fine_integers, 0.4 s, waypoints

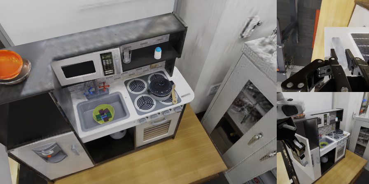R 471 403 287, 3 -23 -97, 99 13 0, 21. Camera 224 -4 867, 57 -23 -79, -38 -92 -1
47089,40293,28704,19538,22259,-2286,2108

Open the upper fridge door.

47016,40202,28706,19518,22288,-2308,4994
